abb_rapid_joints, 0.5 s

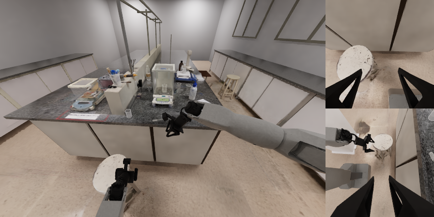R joints -68 -42 77 102 -41 -46 50, 529 30 133, -9 61 -79, 99 1 -11, 36. L joints -26 9 4 -115 4 43 0, 432 296 -143, 71 6 -70, -1 -100 -10, 89. Torso joints -240. Base. Camera 155 61 611, 79 0 -61, 0 -100 0
T_ROB_R: MoveAbsJ [-67.8,-41.8,76.9,102.4,-40.8,-46.3,49.7], vmax, fine, tool0;
T_ROB_R: g_MoveTo 35.8;
T_ROB_L: MoveAbsJ [-26.3,8.7,3.7,-114.5,3.6,43.5,0.0], vmax, fine, tool0;
T_ROB_L: g_MoveTo 89.1;
Set_torso [-240.0];
Set_base [0.0,0.0,0.0];

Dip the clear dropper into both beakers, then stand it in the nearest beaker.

T_ROB_R: g_MoveTo 35.2;
Set_base [24.6,-2.6,1.2];
